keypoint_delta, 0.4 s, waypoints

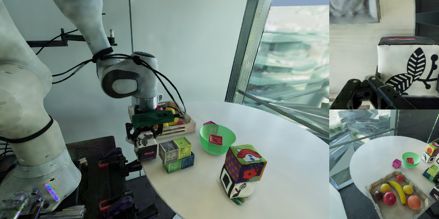R -65 431 510, -1 100 -1, -94 -2 -33, 71. Camera 493, 2 47 88, 100 -4 0

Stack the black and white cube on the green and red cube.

R521364490465499489541502516
